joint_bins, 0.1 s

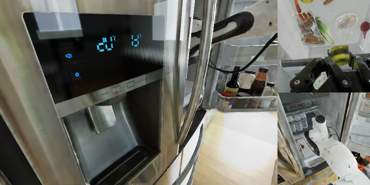R joints -14 16 7 -97 0 142 -5, 749 -97 227, 48 -4 -88, 6 100 -1, 36. Camera 272 547 497, 67 -61 -43, -69 -72 -5

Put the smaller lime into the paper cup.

128 128 127 131 128 137 129 58
